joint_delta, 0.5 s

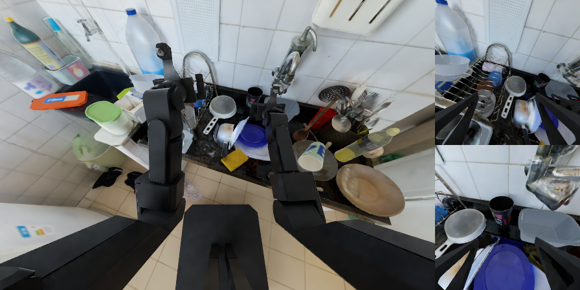R joints -16 1 4 -88 0 -7 40, 676 -196 151, 90 -4 -43, -5 -100 -1, 99. L joints 18 3 -10 118 3 11 -66, 601 128 319, 93 -13 -34, -8 -98 16, 99. Torso joints 13. Base. Camera 218 27 570, 50 0 -86, 0 -100 0

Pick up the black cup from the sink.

B518499508
